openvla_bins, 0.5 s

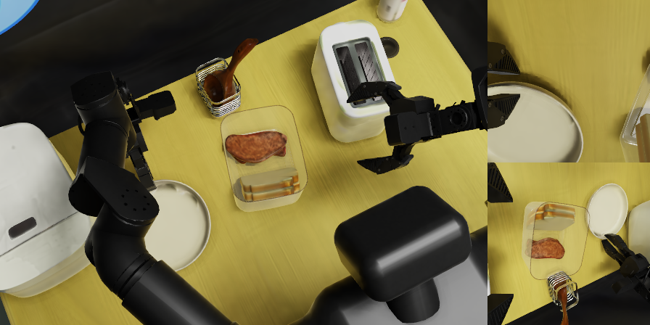R 200 -56 1193, -62 10 78, -18 -98 -1, 108. L -209 42 1380, 15 65 74, 33 67 -66, 26. Camera 1360, 0 -31 -95

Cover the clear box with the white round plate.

128 128 128 128 128 128 254 129 131 131 129 128 128 0
